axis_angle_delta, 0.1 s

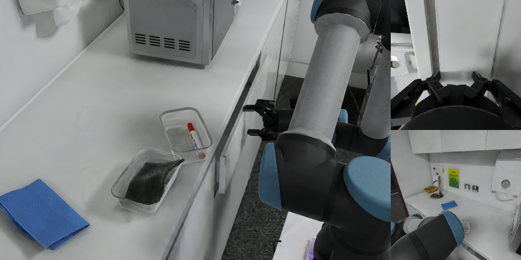R 368 -481 -103, 97 7 -23, -23 -2 -97, 85. Camera 79 621 786, 30 -71 -64, -92 -39 0

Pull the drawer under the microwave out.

position: -1.5 -0.2 0.4; rotation: -0.05 1.00 0.01 3.7
